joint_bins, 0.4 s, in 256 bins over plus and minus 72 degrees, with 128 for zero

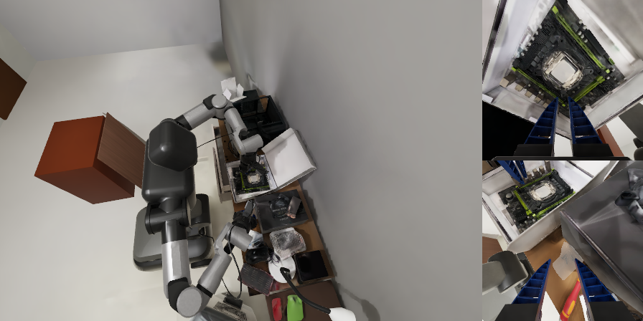R joints -5 -84 11 -136 100 -48 82, 315 -185 57, 33 50 -80, 81 -58 -2, 49. L joints -98 48 -81 -99 -83 -81 -115, 363 67 73, 0 -1 -100, -73 -68 0, 20. Camera 219 -460 1120, 10 50 -86, 98 -20 0

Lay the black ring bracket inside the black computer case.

97 144 148 118 156 85 188 121 128 128 128 128 128 128 128 50
